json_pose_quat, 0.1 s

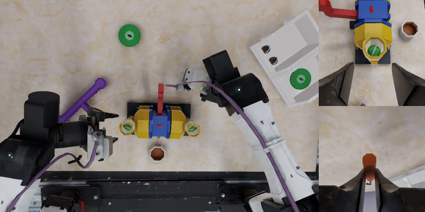R 358 -207 72, -1 -11 -99, 95 -30 2, 16. L 275 126 174, -3 -86 -51, -100 3 1, 61. Camera 401 23 783, -11 -3 -99, 0 -100 3
{"right": {"position": [0.358, -0.207, 0.072], "rotation": [0.042, 0.805, 0.591, -0.039], "gripper": 0.016}, "left": {"position": [0.275, 0.126, 0.174], "rotation": [0.359, 0.608, -0.620, 0.343], "gripper": 0.061}}

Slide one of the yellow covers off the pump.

{"right": {"position": [0.350, -0.218, 0.060], "rotation": [0.052, 0.791, 0.605, -0.077], "gripper": 0.000}, "left": {"gripper": 0.062}}
